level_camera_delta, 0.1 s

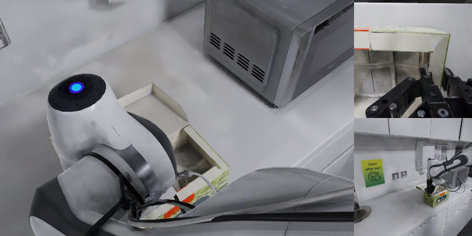R -125 701 314, -2 100 -2, -79 -3 -62, 19. Camera 805, 0 79 61, 100 0 0

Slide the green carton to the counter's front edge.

R499496487502498498481
